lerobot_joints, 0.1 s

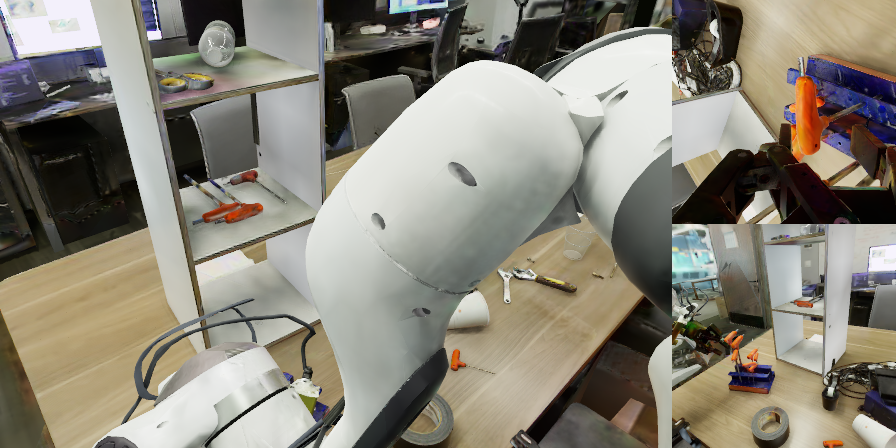R joints 51 20 -8 -126 -52 122 52, 463 231 224, 38 -62 -69, -33 60 -73, 44. Camera 61 432 836, 65 -54 -53, -63 -77 0
{"j1.pos": 51.2, "j2.pos": 19.9, "j3.pos": -7.7, "j4.pos": -126.1, "j5.pos": -52.2, "j6.pos": 121.6, "j7.pos": 51.7, "grip.pos": 56}

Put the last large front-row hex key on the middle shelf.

{"j1.pos": 52.3, "j2.pos": 17.7, "j3.pos": -7.5, "j4.pos": -128.5, "j5.pos": -54.7, "j6.pos": 119.6, "j7.pos": 50.0, "grip.pos": 57}
